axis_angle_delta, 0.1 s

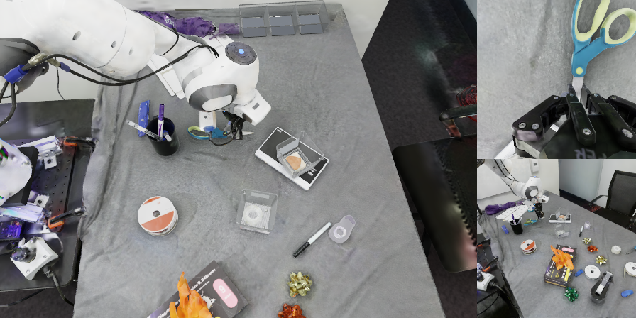R 638 112 35, -5 2 -100, 1 100 2, 16. Camera 609 -408 894, 3 45 -89, 100 -7 0

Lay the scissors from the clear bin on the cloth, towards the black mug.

position: 0.3 -0.4 -1.2; rotation: -0.91 -0.27 0.32 1.6; gripper: 0.0
